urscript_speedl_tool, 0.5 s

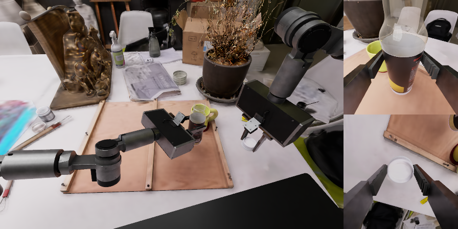R 236 413 290, 0 100 0, -45 -1 90, 41. L 85 420 379, 75 35 56, 60 0 -80, 54. Base. Head -15 45. Camera 573, 0 71 70, 100 0 0

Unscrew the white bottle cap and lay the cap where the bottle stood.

speedl(in_tool([-0.002, -0.004, 0.222, 0.00, 0.00, 0.59]), a=5) # right
rq_move(177) # right
speedl(in_tool([-0.030, -0.211, 0.043, 0.24, 0.00, -0.10]), a=5) # left
rq_move(151) # left
set_base([0.000, 0.000, 0.002])
set_head([0.00, 0.00])
